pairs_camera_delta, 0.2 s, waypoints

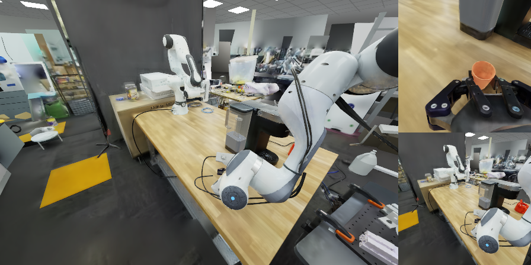R 172 200 687, 23 6 97, 97 10 -23, 37. Camera 545, 0 -86 -50

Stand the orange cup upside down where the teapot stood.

position x=+0 y=-12 z=-19 rotation rx=-9.0 ry=-2.0 rz=+3.2 grip=-37
